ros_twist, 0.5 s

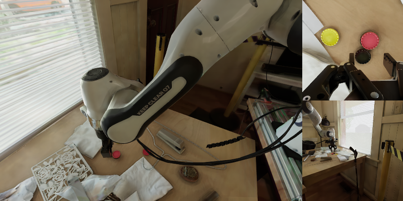R 696 199 45, 3 0 -100, -36 93 -1, 52. Camera 471 481 580, 18 -75 -64, -97 -26 4

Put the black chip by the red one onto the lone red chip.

twist: {linear: {x: 0.025, y: 0.005, z: -0.026}, angular: {x: 0.01, y: -0.01, z: -0.06}}
gripper: {position: 0.052}
